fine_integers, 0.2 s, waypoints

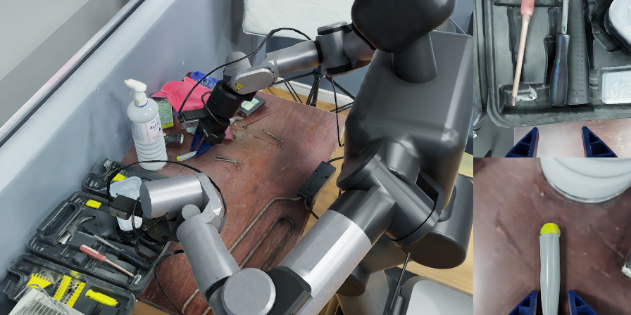R 519 -65 12, 35 41 -84, 76 -65 0, 23. L 431 325 140, 37 2 -93, 5 -100 0, 32. Camera 22 746 1131, 26 -58 -77, -91 -41 0
51886,-6543,1184,-25539,-11769,-7431,2254,43085,32514,13970,-30775,-806,-5890,3167

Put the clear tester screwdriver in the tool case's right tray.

51847,-6436,1010,-25552,-11785,-7299,1432,43109,32522,13989,-30783,-817,-5874,3185
